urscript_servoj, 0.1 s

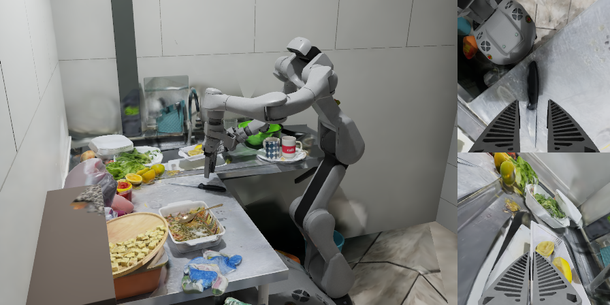R joints -99 -42 -10 -149 11 -52 -44, 371 -324 42, 82 -30 -49, 9 -77 63, 4. L joints -24 32 79 -90 32 -73 -71, 471 38 86, 8 -11 -99, 64 77 -3, 54. Camera 986 1682 810, -33 -88 -34, -94 35 0
servoj([-1.7277, -0.7348, -0.1788, -2.5949, 0.1845, -0.9044, -0.7653]) # right
rq_move(246) # right
servoj([-0.4223, 0.5657, 1.3752, -1.5672, 0.5546, -1.2698, -1.2394]) # left
rq_move(141) # left

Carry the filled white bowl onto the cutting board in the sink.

servoj([-1.7336, -0.7218, -0.1619, -2.5870, 0.1892, -0.8971, -0.7694]) # right
rq_move(255) # right
servoj([-0.4432, 0.5499, 1.3945, -1.5755, 0.5657, -1.2792, -1.2389]) # left
rq_move(138) # left
